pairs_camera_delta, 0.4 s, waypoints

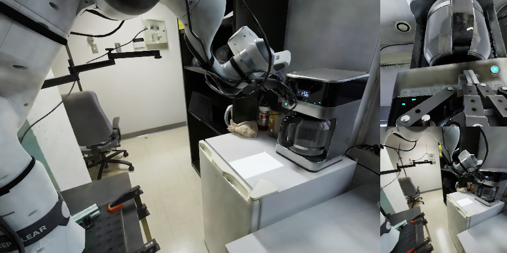R 389 -94 732, 71 59 39, -16 -40 90, 1. Camera 510, -8 -91 -41

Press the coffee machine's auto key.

position x=-69 y=-5 z=-36 rotation rx=+0.1 ry=+0.2 rz=-0.6 grip=+53
